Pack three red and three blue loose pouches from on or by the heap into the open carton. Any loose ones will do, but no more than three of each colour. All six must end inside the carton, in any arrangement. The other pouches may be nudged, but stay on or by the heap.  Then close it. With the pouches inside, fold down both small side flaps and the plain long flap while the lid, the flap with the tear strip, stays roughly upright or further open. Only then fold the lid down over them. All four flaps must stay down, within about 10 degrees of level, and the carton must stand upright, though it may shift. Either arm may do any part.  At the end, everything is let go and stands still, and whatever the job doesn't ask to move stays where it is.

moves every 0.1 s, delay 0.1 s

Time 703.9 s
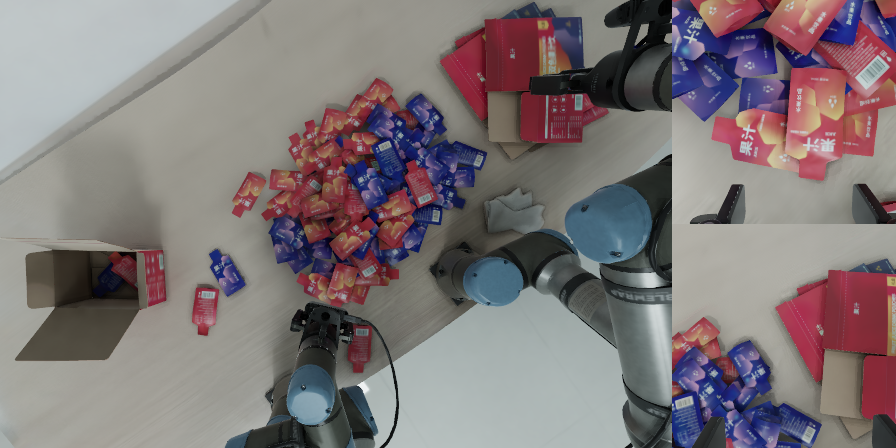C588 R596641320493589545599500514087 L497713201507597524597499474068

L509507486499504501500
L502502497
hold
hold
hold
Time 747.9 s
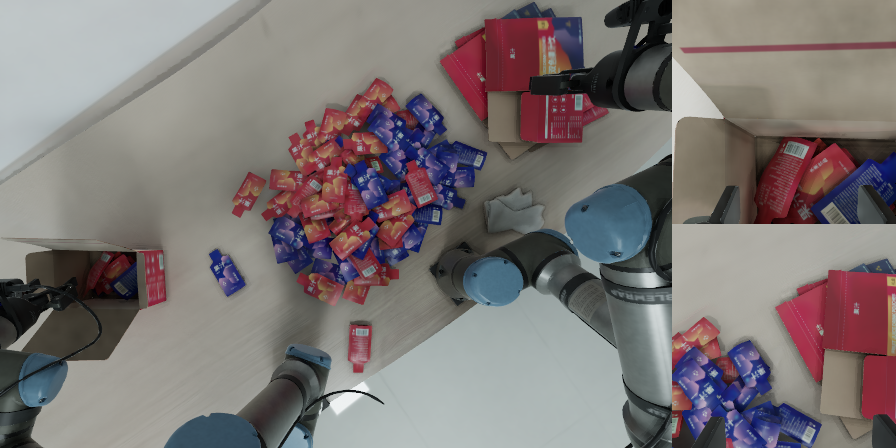C588 R596641320493589545599500514087 L338690226487591540599513503074

L502492500
hold
hold
hold
hold
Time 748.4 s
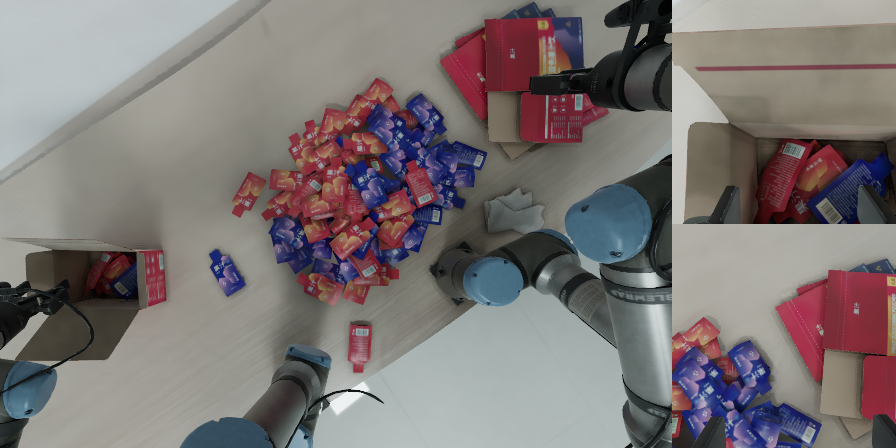C588 R596641320493589545599500514087 L338688226487591540599513503074

L507502501500499499500
L525505502499496497500
L551510503498493495500
L576515502497489494500
L595521498496486494500
L608528492495483493500
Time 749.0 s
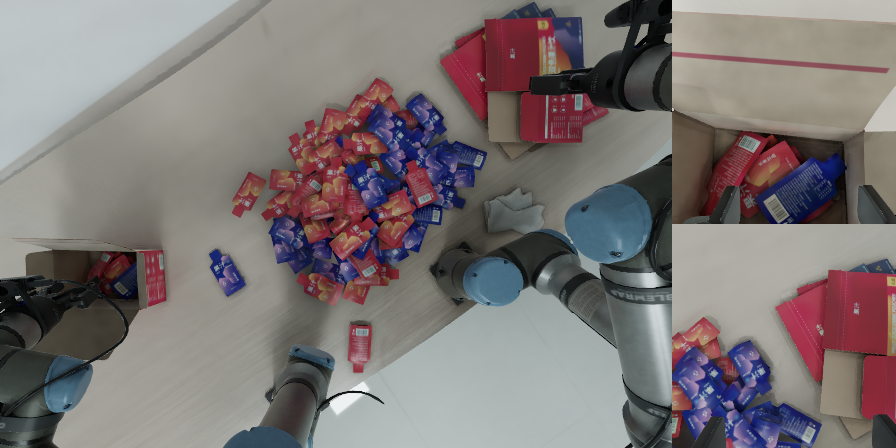C588 R596641320493589545599500514087 L363693227489593536599506515074

L614535485495482493500
L613541477495481494500
L606544471495482496500
L594544468495483497500
L578541469496486498500
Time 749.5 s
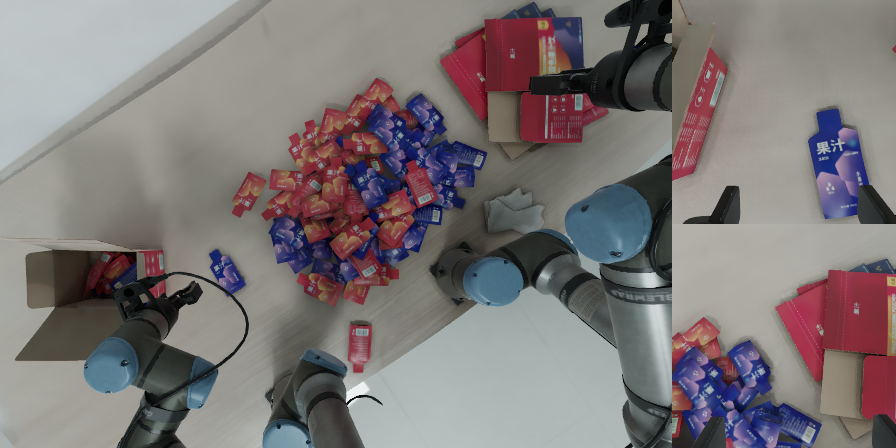C588 R596641320493589545599500514087 L412711216489596525591500542074

L558534473497488498500
L536522482498493499500
L515510492499497500500
L504503499
hold
